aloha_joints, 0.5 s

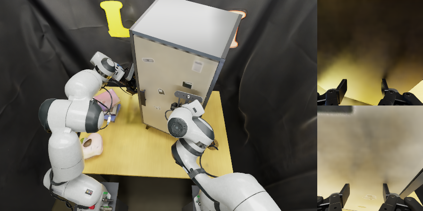R joints 16 -50 21 -157 -28 137 66, 388 -165 574, 69 -23 -68, -29 -96 2, 63. L joints -19 22 16 -102 -57 107 120, 603 95 419, -12 -73 -67, -99 15 1, 64. Camera -132 -26 1382, 54 1 -84, 3 -100 1
[-0.326, 0.392, 0.272, -1.787, -0.987, 1.867, 2.100, 0.71, 0.275, -0.878, 0.370, -2.748, -0.485, 2.385, 1.150, 0.70]

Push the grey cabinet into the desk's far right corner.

[-0.379, 0.289, 0.248, -1.902, -1.033, 1.944, 2.018, 0.70, 0.249, -0.887, 0.212, -2.778, -0.563, 2.516, 0.995, 0.70]
